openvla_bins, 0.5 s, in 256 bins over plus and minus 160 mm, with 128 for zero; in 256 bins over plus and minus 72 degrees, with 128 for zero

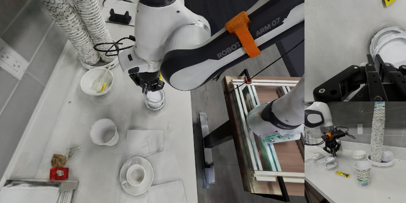R -27 -46 573, -10 44 89, 92 38 -8, 9. Camera 584, -1 -45 -89

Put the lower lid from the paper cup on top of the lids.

125 134 146 125 133 125 0
